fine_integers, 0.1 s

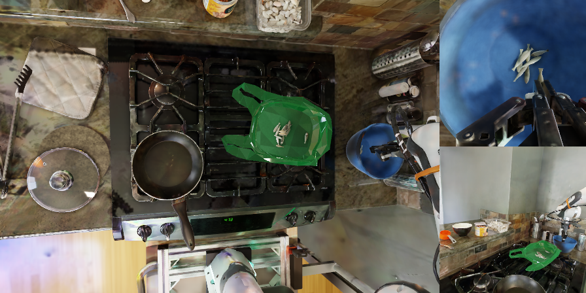R 431 -491 91, -3 2 -100, -42 90 3, 6. Camera 452 209 770, -1 -21 -98, 0 -98 21
43075,-49070,9119,6795,-30457,-365,609

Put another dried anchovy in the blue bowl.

43397,-49807,6815,6841,-30647,-40,0
